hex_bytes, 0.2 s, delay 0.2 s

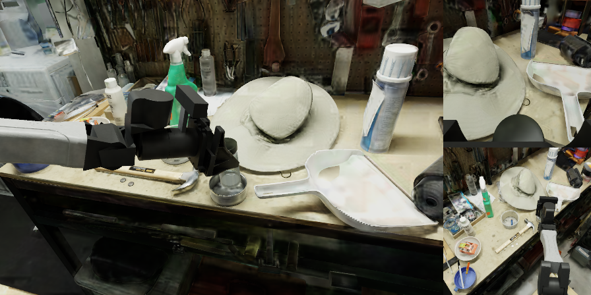R -15 372 477, 85 31 42, 44 1 -90, 46. Camera 468, -4 58 81, 100 8 0

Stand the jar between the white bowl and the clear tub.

8F572471587287E7F5F99
